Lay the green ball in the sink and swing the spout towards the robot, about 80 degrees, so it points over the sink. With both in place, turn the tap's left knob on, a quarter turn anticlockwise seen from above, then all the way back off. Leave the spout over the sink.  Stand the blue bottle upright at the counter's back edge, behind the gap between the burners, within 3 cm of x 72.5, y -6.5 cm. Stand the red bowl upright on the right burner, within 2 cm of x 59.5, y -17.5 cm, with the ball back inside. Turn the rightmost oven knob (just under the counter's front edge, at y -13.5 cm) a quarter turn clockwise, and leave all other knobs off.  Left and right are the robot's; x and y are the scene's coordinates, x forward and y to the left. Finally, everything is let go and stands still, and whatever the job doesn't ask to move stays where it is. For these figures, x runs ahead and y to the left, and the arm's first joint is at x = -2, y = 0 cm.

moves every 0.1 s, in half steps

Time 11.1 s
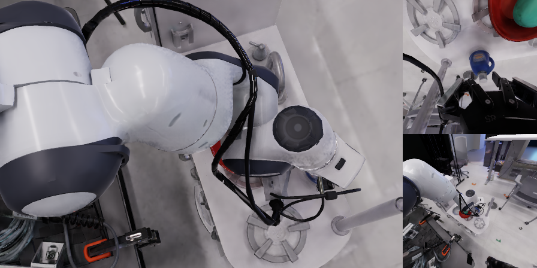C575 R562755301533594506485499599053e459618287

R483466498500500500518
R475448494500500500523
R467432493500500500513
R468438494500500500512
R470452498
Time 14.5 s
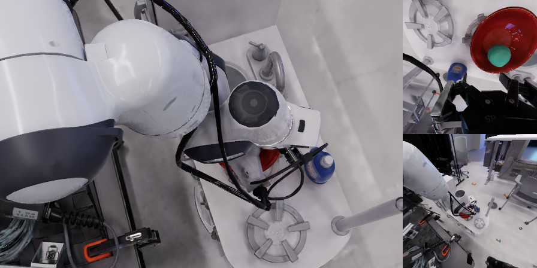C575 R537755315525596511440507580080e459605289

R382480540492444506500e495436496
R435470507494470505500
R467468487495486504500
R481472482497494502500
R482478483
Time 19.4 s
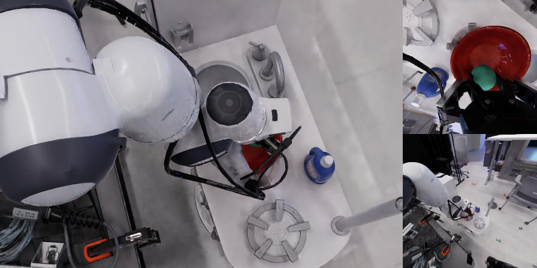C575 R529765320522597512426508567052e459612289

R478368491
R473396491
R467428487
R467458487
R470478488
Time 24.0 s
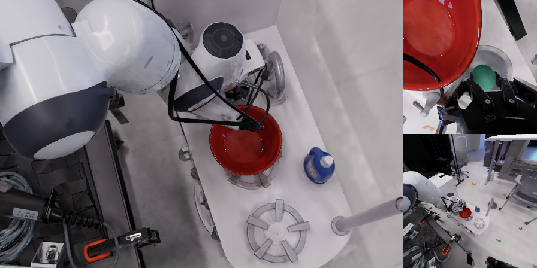C575 R508783347500600506406498534052e451627302

R503560508498494494490
R502550506498494497490
R502544503498496497490
R504530505498496497520
R505518504498496497520
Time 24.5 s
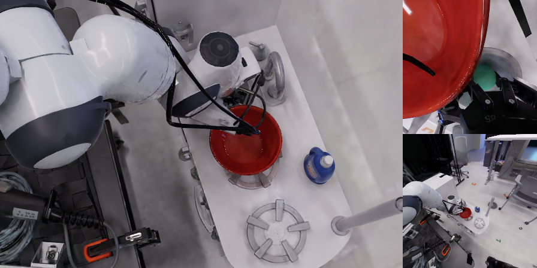C575 R507791347501600507406498534055e448636302

R504510505498494497520
R502504506498494497514
R501502504496494498500
R498502504496494498500
R498502501496496498500
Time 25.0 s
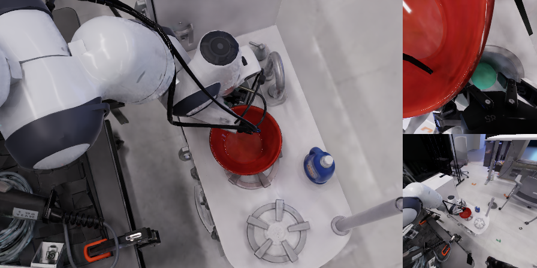C575 R507791348501600506406499533072e448638302

hold
R501502494
R502502493
R504500495
hold
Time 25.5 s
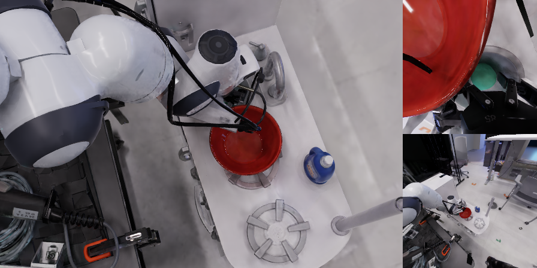C575 R507791348502600505405500532072e447638302

hold
hold
hold
hold
hold
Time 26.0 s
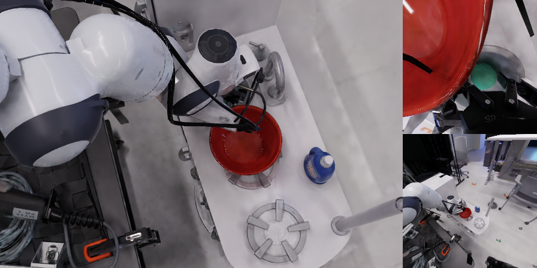C575 R508791348502600505405500533072e448637303

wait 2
R499456498
R499412498
R506368488501500502488
R509336475501498502488
R523320447501500502460
R533318422501500504469
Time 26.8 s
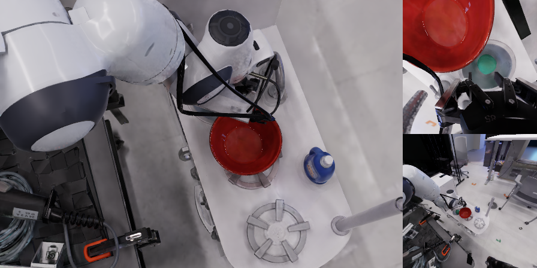C575 R515772347504600505406502533054e453620302

R549330407502504503460
R561344405505506504460
R579380422511516501461
R594410445516524501472
R611442467520532500482
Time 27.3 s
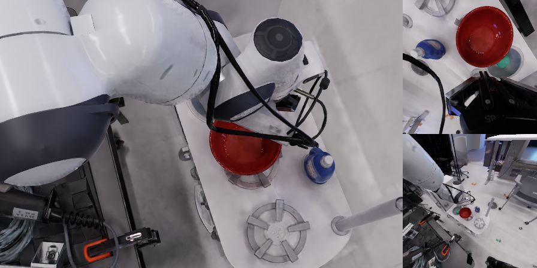C575 R534748331507600506411504544004e458602291

R626464484523538497492
R612480525522536496500
R595496558522532496500
R550510588516522498500
R516516606512512499500
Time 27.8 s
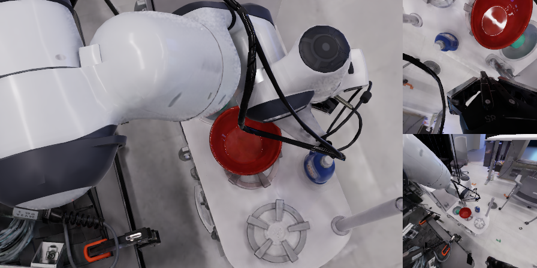C575 R551743334512598513421501561000e459607288

R485518585507506500500
R467514558506504501500
R461510522506504501500
R462504497
R449500483
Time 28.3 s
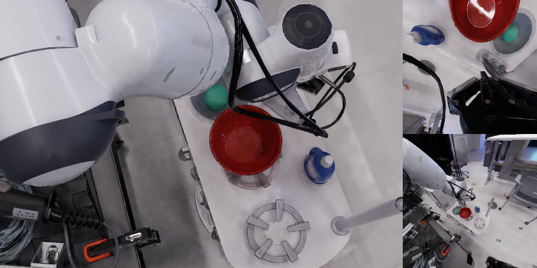C575 R546747343512598515422500562000e458610293

R437494480
R425484487
R417478493
R416474502
R415474510
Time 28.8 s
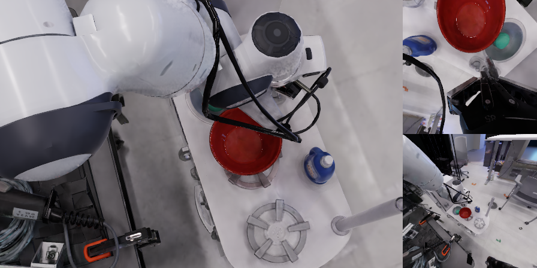C575 R535749343512598516422499562000e457605294

R422474517
R432476520
R446476519
R457476516
R470478508
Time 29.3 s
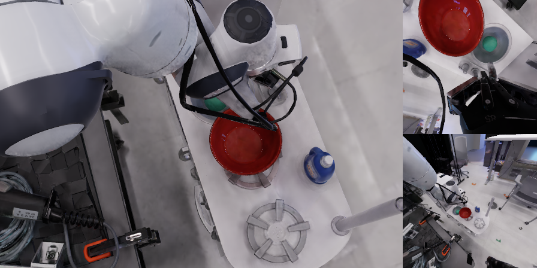C575 R525748348511598516422499562000e455599298

R483478501
R490458487
R497436477
R495412494502494493500
R493392513503488490500
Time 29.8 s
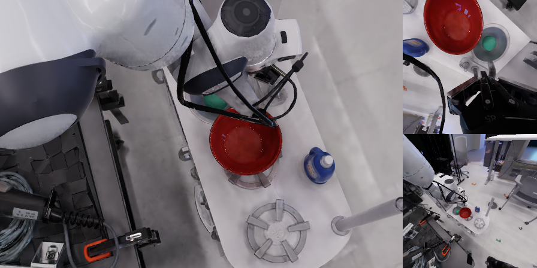C575 R525742348513598515422500562000e454595299

R486414551502470483500
R478442583500454474500
R475476602501444469500
R477502608500440464500
R489534594500442464500
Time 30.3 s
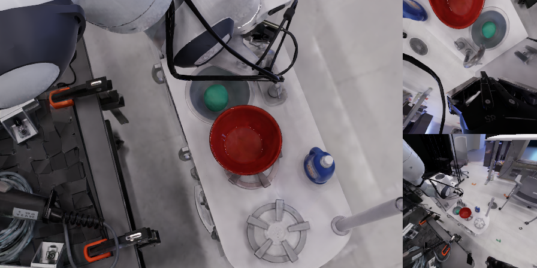C575 R522734364522595520409513539000e450592305

R504560580502444463500
R519582564505450464500
R530596552506456465500
R534602547506460465500
R535602549508462464500
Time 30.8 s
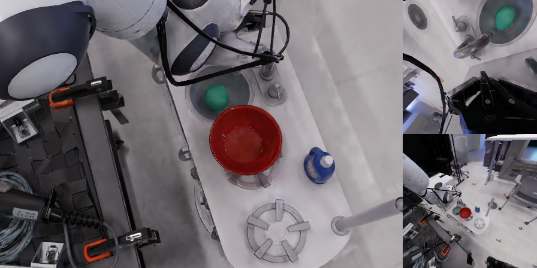C575 R522749375532591528405529514000e448608312

R531570540506472472500
R524540532507480480500
R521512521505488486500
R521494514505492491500
R517488509504494492500
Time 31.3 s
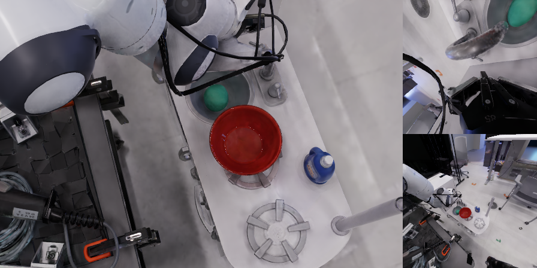C575 R524756379536587532407536506000e447621312

R512492506504494495500
R508496501504496495500
R503500498
R500502497
R499502496
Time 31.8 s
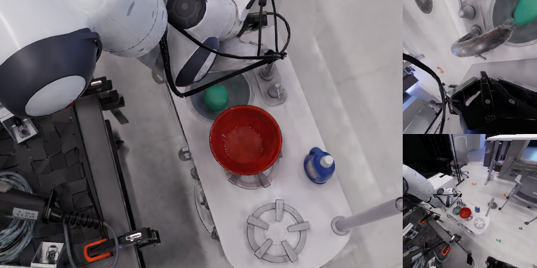C575 R526755379538586534408539504000e447622312

hold
hold
hold
hold
hold
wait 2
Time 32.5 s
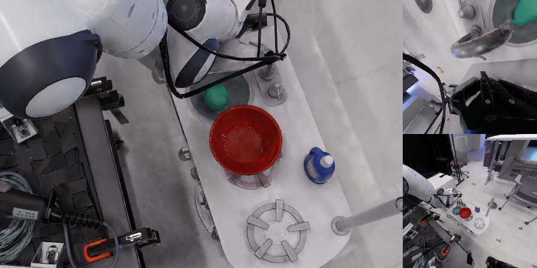C575 R526756379538586534408539505000e447623311

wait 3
R501516502
R501532502
R502548503
R504562502
R507560502
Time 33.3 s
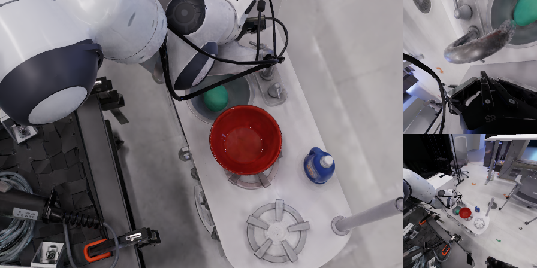C575 R525760379538586535408539505000e446627311

R510554503
R511544504
R511540504
R508530504
R505522504
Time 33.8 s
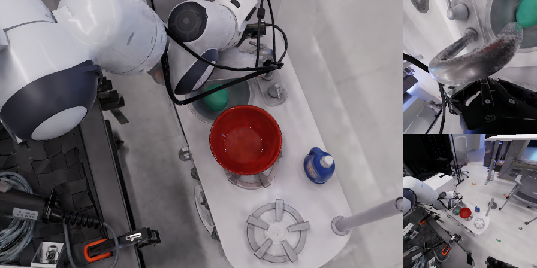C575 R526765379538585535408539506000e445634309

R504516492493502500500
R502514483487504500500
R502512473484506499500
R498510471480506497500
R494508469477504500500
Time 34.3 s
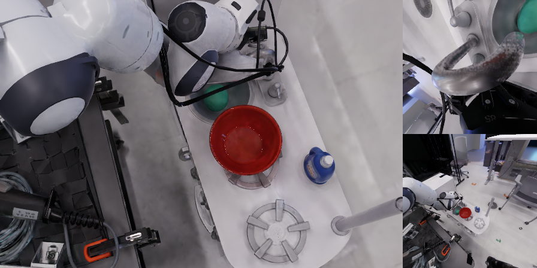C575 R528767376540586531409541505000e443635311

R492506466474504500500
R495502464474504502500
R499498463474504502500
R500496464475502504500
R502494463475502504500
